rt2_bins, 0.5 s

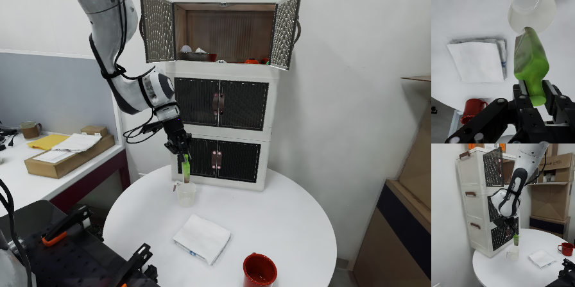R 595 77 234, -3 -43 -90, 100 -8 1, 22. Camera 9 -373 618, 80 44 -40, 50 -87 4

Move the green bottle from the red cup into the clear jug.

0 131 132 127 128 128 128 254
